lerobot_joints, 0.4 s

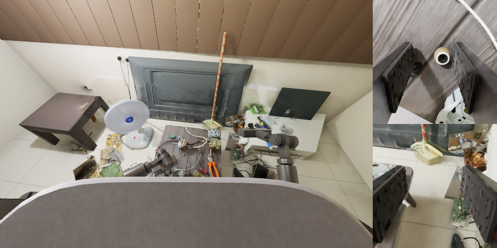R joints 112 -76 -85 -87 17 65 -7, 599 -418 260, 71 2 -70, 2 -100 -1, 43. L joints -97 -101 143 -67 1 80 -83, 370 136 23, -1 0 -100, 50 -87 -1, 33. Torso joints 137. Base. Camera 60 -4 998, 62 0 -78, 0 -100 0
{"right_j1.pos": 111.7, "right_j2.pos": -76.4, "right_j3.pos": -85.1, "right_j4.pos": -86.8, "right_j5.pos": 17.4, "right_j6.pos": 64.7, "right_j7.pos": -7.4, "right_grip.pos": 46, "left_j1.pos": -97.2, "left_j2.pos": -101.0, "left_j3.pos": 142.7, "left_j4.pos": -66.7, "left_j5.pos": 0.6, "left_j6.pos": 80.1, "left_j7.pos": -83.4, "left_grip.pos": 35, "t1.pos": 137.4, "forward.pos": 0.0, "left.pos": 0.0, "turn_left.pos": 0.0}

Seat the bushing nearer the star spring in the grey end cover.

{"right_j1.pos": 111.7, "right_j2.pos": -76.4, "right_j3.pos": -85.1, "right_j4.pos": -86.8, "right_j5.pos": 17.4, "right_j6.pos": 64.7, "right_j7.pos": -7.4, "right_grip.pos": 44, "left_j1.pos": -97.4, "left_j2.pos": -101.9, "left_j3.pos": 142.6, "left_j4.pos": -64.0, "left_j5.pos": 1.0, "left_j6.pos": 78.4, "left_j7.pos": -83.5, "left_grip.pos": 34, "t1.pos": 137.4, "forward.pos": 0.0, "left.pos": 0.0, "turn_left.pos": 0.0}
